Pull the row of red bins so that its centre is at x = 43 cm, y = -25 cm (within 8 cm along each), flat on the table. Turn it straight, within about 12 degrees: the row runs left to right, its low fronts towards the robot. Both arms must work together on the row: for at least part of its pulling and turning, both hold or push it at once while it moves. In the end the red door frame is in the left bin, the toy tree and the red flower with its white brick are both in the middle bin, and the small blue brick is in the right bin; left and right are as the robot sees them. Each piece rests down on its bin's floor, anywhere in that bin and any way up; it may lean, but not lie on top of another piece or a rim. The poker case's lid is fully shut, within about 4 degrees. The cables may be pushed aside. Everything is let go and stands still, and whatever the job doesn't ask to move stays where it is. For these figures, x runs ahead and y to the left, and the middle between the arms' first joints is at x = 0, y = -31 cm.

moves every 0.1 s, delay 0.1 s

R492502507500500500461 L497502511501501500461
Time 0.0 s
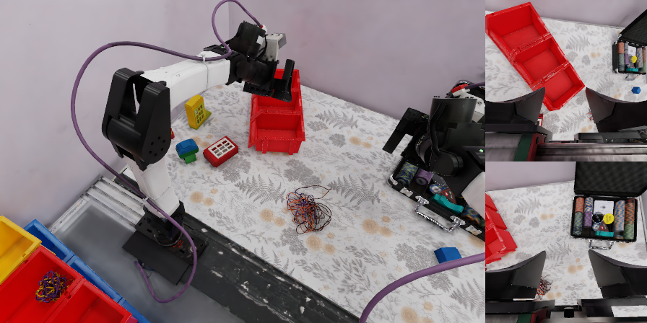C555 R599628344543559569583504445091 L524634403565560547573469438091

R484504513500500500461 L494505521501502500461
R471509525499496500472 L493509530505509501472
R463509534500493500500 L492508536509516501500
R459506540502491500500 L494505536513523500500
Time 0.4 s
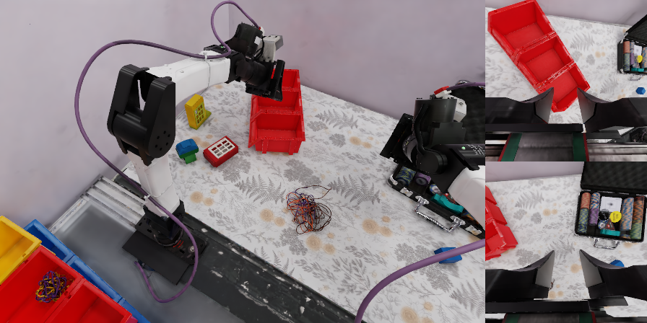C555 R593633347540562568586502448052 L522639408564562546573471438053

R458504543503490500500 L497501535516527499500
R456503546504488500500 L500499534517530498500
R454503549505487500500 L500500533518531498500
R452503549505486500500 L500502532518532498500
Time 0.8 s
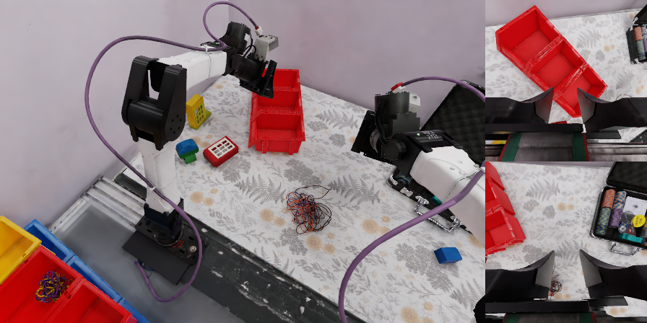C555 R580640357532565569591500458052 L518644419571560538560478423053

R451503549505485500500 L498505528517532499500
R451503549505485500500 L497507526516532499500
R451504549504484501500 L496509524515531499500
R453505547504485501500 L496510522514531499500
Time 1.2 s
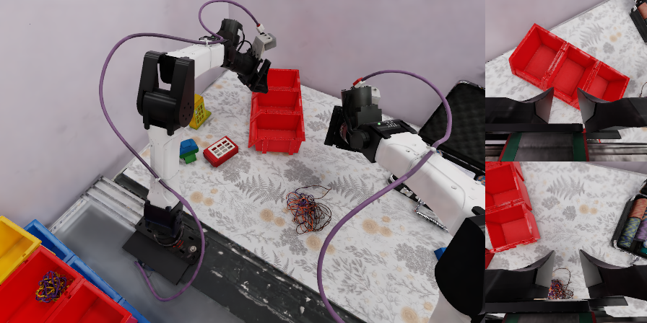C555 R566646370522566572596500472052 L517648431578556528539492408053

R455505545504485501500 L496512519513531499500
R461505537503487500500 L497512514511529499500
R466505532502488500500 L498512509509528499500
R474503526502490500500 L499510502506524499500
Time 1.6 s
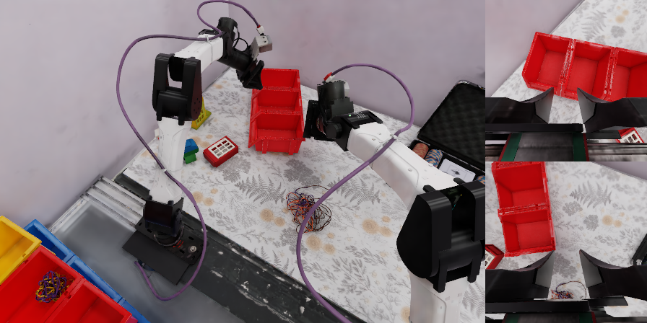C555 R553651382511565575599501485052 L515652442582555516515506401053

R480502521501491500500 L500508499505521498500
R485502516501494499500 L500508493501516498500
R488501514501496499500 L501507493499512497500
R490500511501497499500 L502507492497509496500
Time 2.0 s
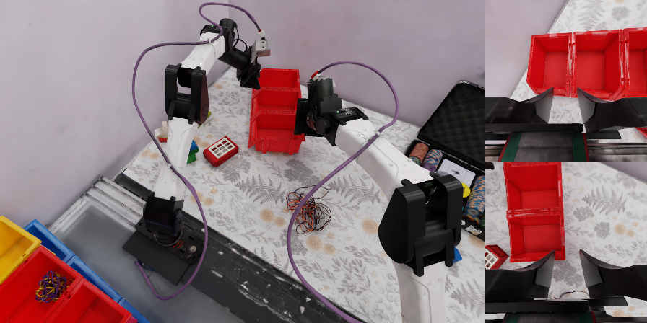C555 R548655388506566575600501491052 L515656446583556507498515401053

R492499510 L503506492496506496500
R494498508 L503505490495504496500
R496496508 L504502491495503496500
R496495506 L504498492497503495500
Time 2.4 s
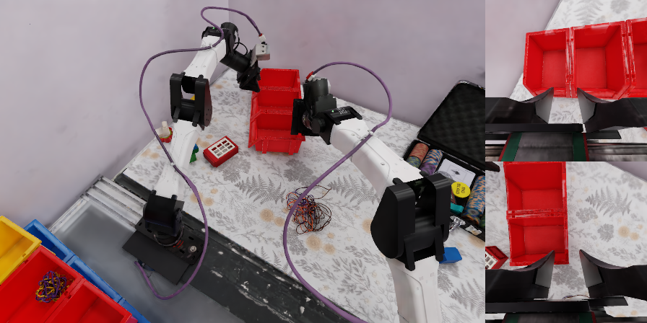C555 R546657390505566575600500493052 L516659446582557504494515401053

R497493506 L504497492497503495500
R497493505 L504497492497503495500
R497492505 L505494493498503495500
R497492505503499501500 L505492494498503495500
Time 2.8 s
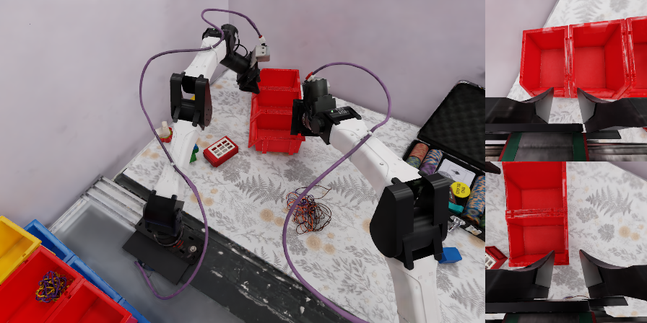C555 R546657390505566575600500493052 L516661446582557503494514401053

R497492505503499500500 L505492494498503495500
R497493505 L504492495499502495500
R497493505 L503497495498502496500
R498496504 L501502496497501498500
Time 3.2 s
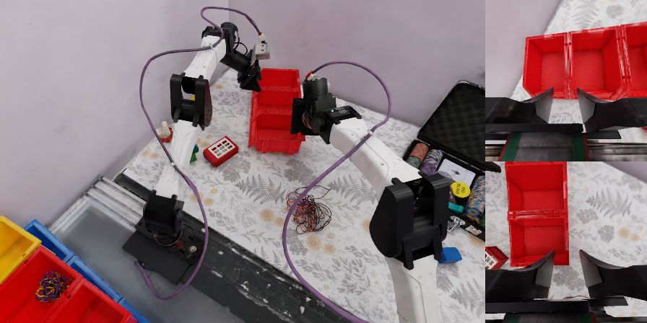C555 R546656391505566575600500493052 L517659445584554501493513401053

R499499502 L500496499
L499494501
L499498501
L498503501
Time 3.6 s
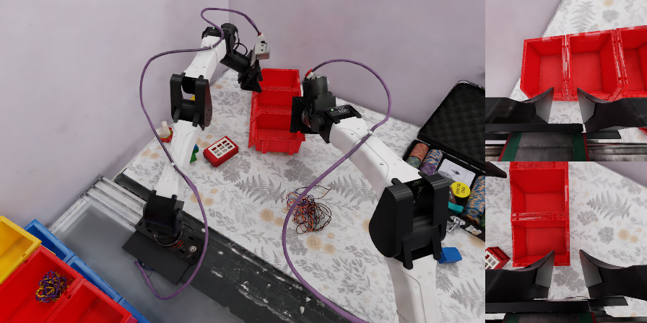C555 R545655391504565576600500494052 L517658444585553500492513401053

L498504501
L498504501
L498504501
L499504501
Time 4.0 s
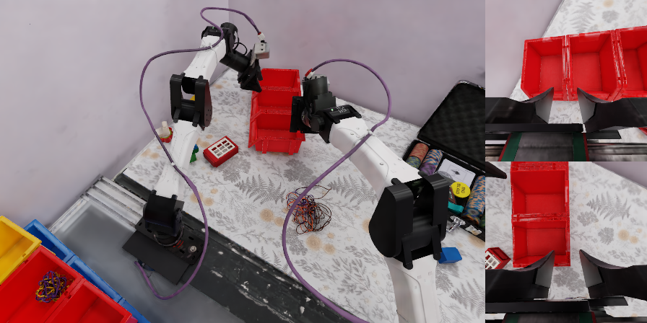C555 R545655392504564576600501494052 L517657444585552500492513401053

L499504500
R500502499 L500504500
R501502499
R501502499
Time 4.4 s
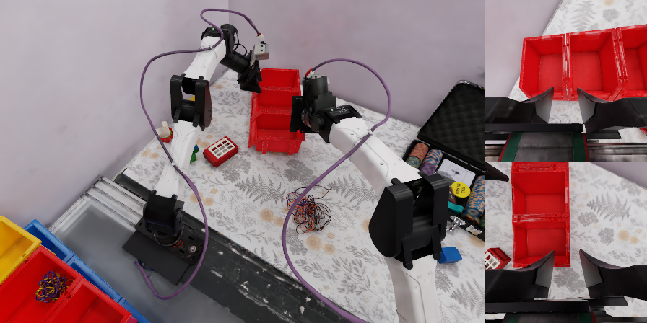C555 R545655392504564577600501494052 L517659444585553500492512401053

R501502499
R501502499
R501502499
R501502499
R501502499 L500498501
R500502499 L500496502
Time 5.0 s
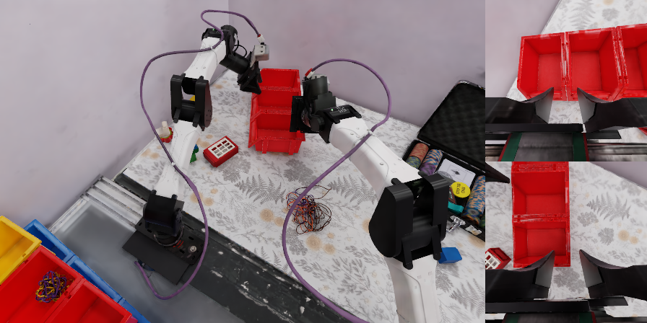C555 R545655392504564577600501494052 L517660444585553499492511401053

R500502499 L500496502
R501502499 L500496501
R501510505 L506503502
R502518511 L512510502
R503523516 L517515502
R503518520 L519513501
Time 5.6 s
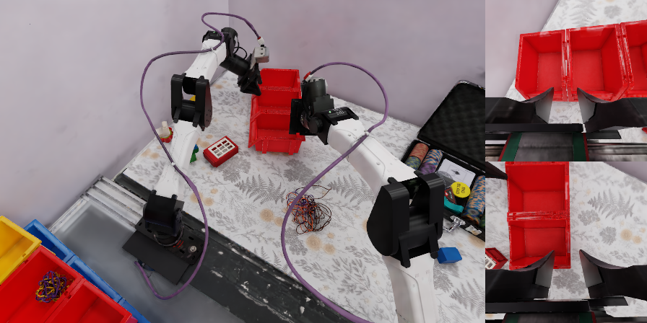C555 R545660392505566575600500494052 L517664444585553499492509401053

R501504520503500502500 L521498504505499500500
R502497518504499502500 L521494503506499500500
R504495514503499501500 L516493503505499500500
R505495511 L512491503504499500500
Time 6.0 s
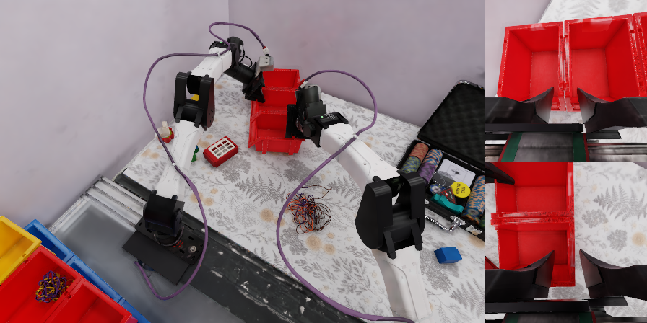C555 R544667396505566575600500494052 L522670444585553498492509401053

R505493511 L509490504504499500500
R504493509 L508491502503499500500
R504492508 L508491500
R504490506 L507492498
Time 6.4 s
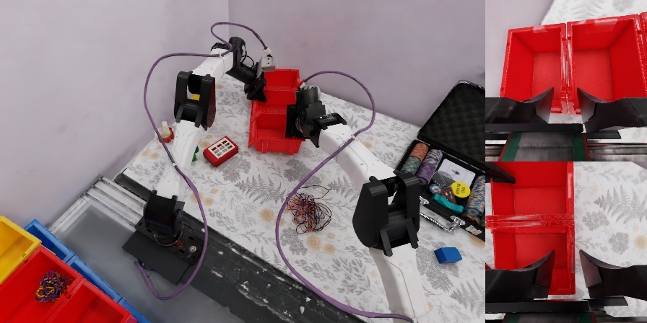C555 R545669398505566575600499494052 L523671445585553500493512401053

R504490505 L506490498
R504489504 L505490498
R504489504 L504489498
R504489504 L504489498
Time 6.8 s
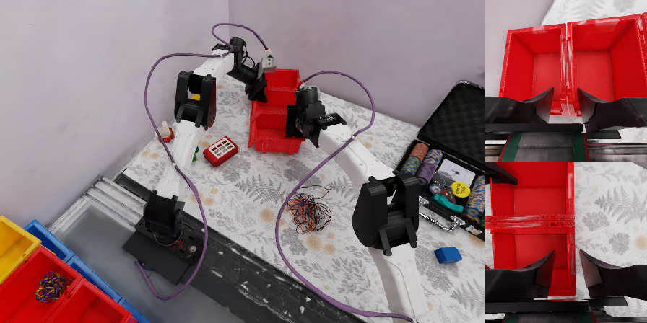C555 R544669399505566575600499494052 L524671445585553501493512401053

R504490504 L504489498
R503492502 L504490498
R501497500 L503491499
R499501498 L501495500
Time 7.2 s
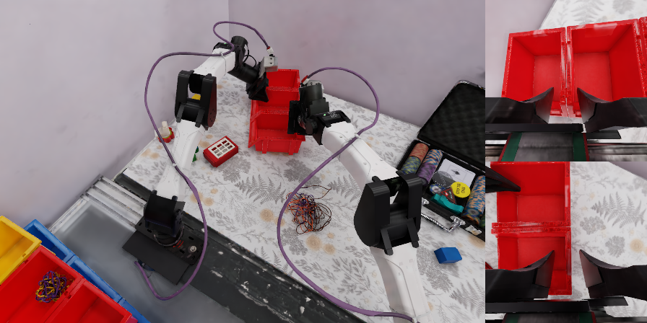C555 R546666400504564577600501494052 L525669445584554501493513401053

R498501498
R498500499 L499502500
L499502501
L499503500
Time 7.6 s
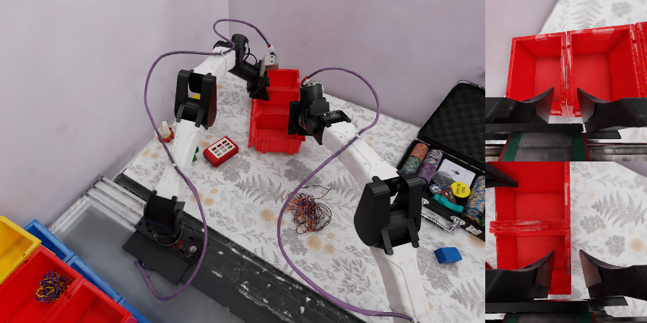C555 R546667400504565576600501495052 L525668445585553501493513401053

L499503500
L499502501
L499502501
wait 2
R500499500500501500460 L500501501500500500460
R500499500500501501460 L500501500500500500460
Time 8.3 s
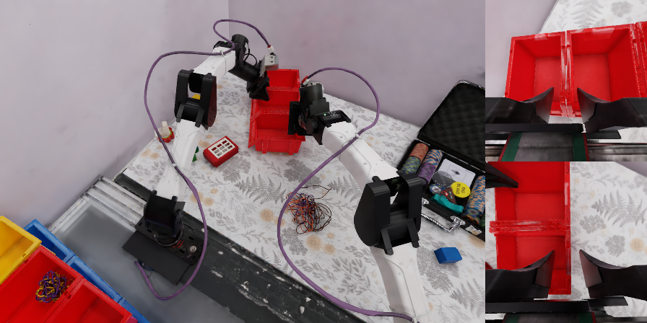C555 R546667400504565576600501495047 L525668445584554501493513401047

R501499500500501500460 L500501500500500500460
R501500500500501500486 L500501502502501500475
R500500500500500500491 L500501502502501500475
R500500500500500501491 L500501502502501500475
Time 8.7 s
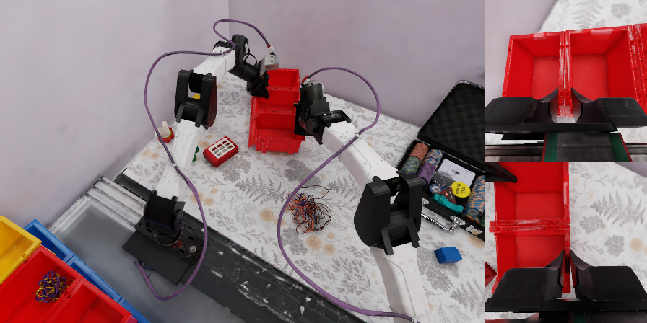C555 R546667400504565576600500494010 L525668444584554501494511401025

R500500500500500501491 L501501501
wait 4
R502499499500498500491 L500499499502500500490
R504498498500497500491 L501499497502498500490
R509498495500494500491 L502499491502495500490
R515498491500491500491 L503499486502492500490
R524499488500486500491 L507498479502488500490
R531498487500484499491 L511498475502485500490
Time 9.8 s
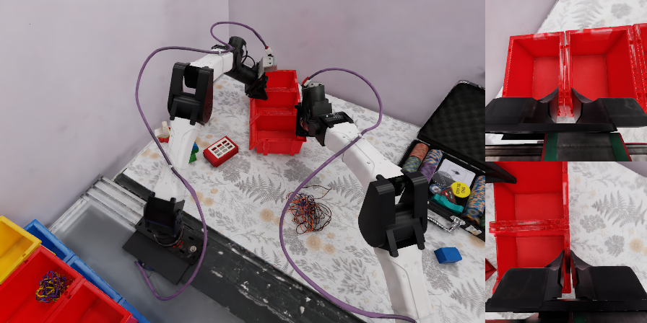C555 R547667398500565576600501499010 L523668441584553506500511401025

R539498485501480499491 L515498469502481500490
R543498485501478499491 L517498465502478500490
R544499485502476499491 L518498461502476500490
R544499486502475499491 L518498461502474500490
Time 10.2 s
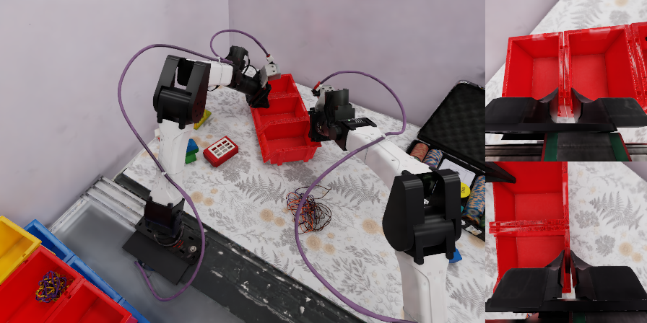C555 R555666393485566574598501518010 L523668430582554520517511402025

R542499486502475499491 L518498459502474500490
R540499486502475499491 L517498457502474500490
R537499485502475498491 L517499455502473500490
R535499483502475498491 L516499453502474500490
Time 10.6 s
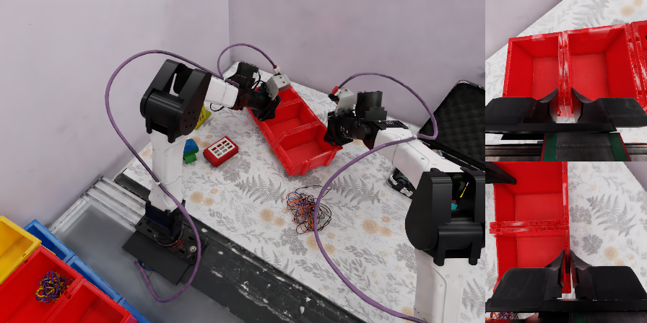C555 R566666389467565569591502542010 L526668417574554540540512409026

R533499483501475498491 L516499452501474499490
R530500484501475498491 L515499451501473499490
R527500486501474498491 L513499451501473499490
R523500488502474498491 L510499451501472500490
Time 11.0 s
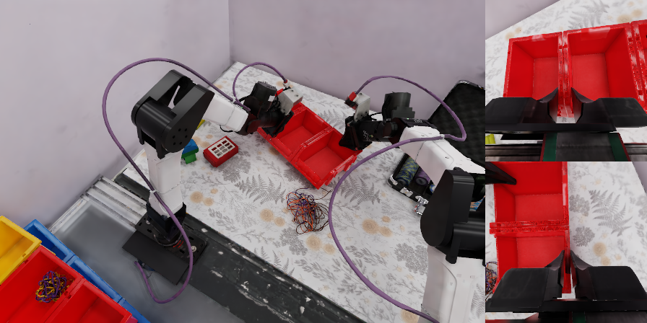C555 R577666384452565559579502562010 L531667402563554556560513421026

R518500489501476498491 L508500454501474500490
R515501488501478499491 L507501456500475500490
R510502488500481499491 L504503462499478500490
R506503488500483499491 L501504466498481500490
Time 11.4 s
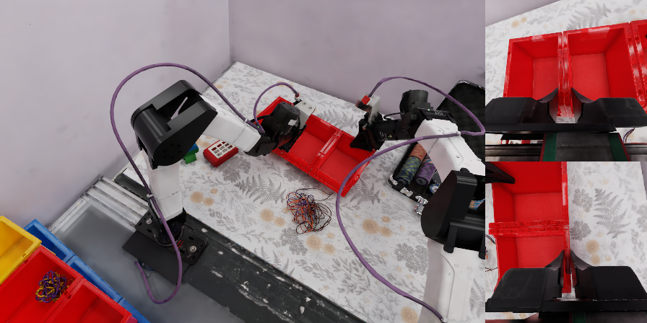C555 R584666382441564548563500577010 L536666390549552570575516436026

R503503490500486500491 L498504473498485500490
R501503492500489500491 L497504479498488500490
R499502493500492501491 L497503486498491500490
R499502494500495501491 L496502491498494501490
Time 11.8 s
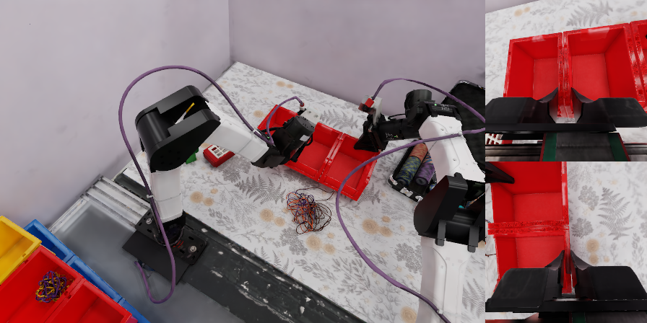C555 R586666381436565541554500584010 L537667382541552575582515445026

R499502495500496501491 L496501494499495501490
R498501496501497502491 L496501496499496501490
R498501496501497502491 L496501496499496501490
R498502497501497502491 L496501497499496501490
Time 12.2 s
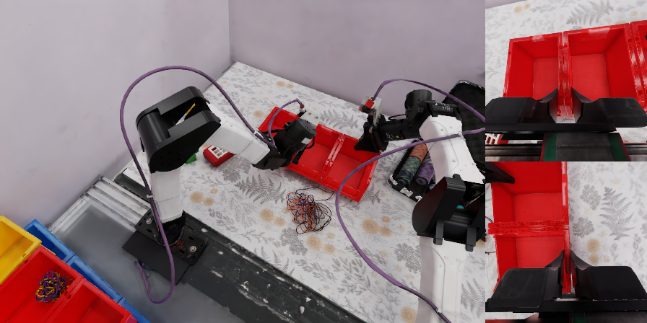C555 R586666380436565540553500585010 L537667381540552576583514447026

R498501497 L496500497499497501490
R499502498 L496501498
R499502498 L496501499
R499502499 L497501500
